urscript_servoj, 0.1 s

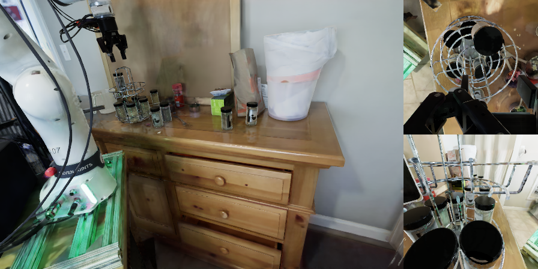R joints 16 -22 50 -121 14 106 106, 162 457 297, 6 -1 -100, 73 69 4, 61. Camera 208 -588 357, 25 85 -45, 94 -33 -10
servoj([0.2724, -0.3862, 0.8651, -2.1166, 0.2422, 1.8549, 1.8537])
rq_move(76)

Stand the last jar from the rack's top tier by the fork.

servoj([0.2481, -0.3044, 0.9433, -2.0661, 0.2582, 1.8577, 1.9764])
